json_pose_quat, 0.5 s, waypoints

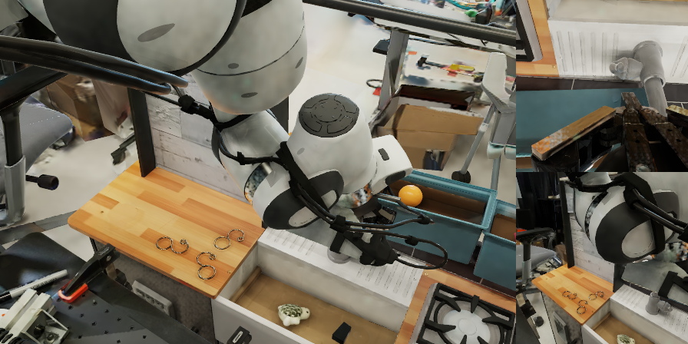R 660 -146 263, 44 -4 -90, -10 99 -9, 1. Camera 80 -349 882, 61 45 -65, 60 -80 0
{"arm": {"position": [0.660, -0.146, 0.263], "rotation": [0.223, -0.057, 0.973, -0.033], "gripper": 0.001}}

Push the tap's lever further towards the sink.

{"arm": {"position": [0.678, -0.150, 0.247], "rotation": [0.237, -0.062, 0.969, -0.034], "gripper": 0.000}}
